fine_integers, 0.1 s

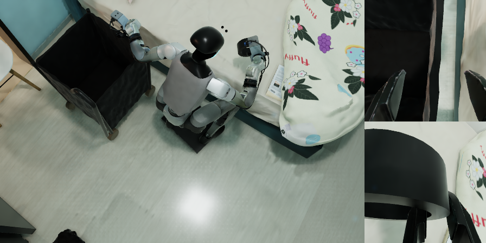R 383 -71 663, 72 55 -42, 69 -61 40, 19. L -35 542 596, -16 64 -75, 98 21 -3, 69. Camera -557 -491 2068, 25 26 -93, 72 -70 -1
38339,-7139,66301,-21814,-13389,-16325,1922,-3506,54212,59645,-15860,-19404,-5620,6858

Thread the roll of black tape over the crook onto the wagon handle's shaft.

38464,-6549,68387,-21461,-13551,-16369,0,-506,52882,62423,-14918,-17566,-7268,7346
